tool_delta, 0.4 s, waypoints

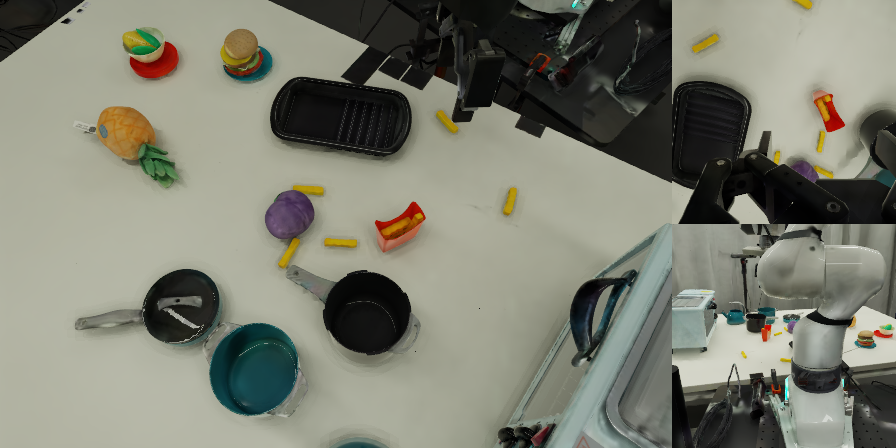R 133 400 377, 1 100 -7, 7 -7 -100, 88. Camera 665, -1 89 45, 100 1 0

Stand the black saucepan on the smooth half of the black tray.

R439618593502496559500
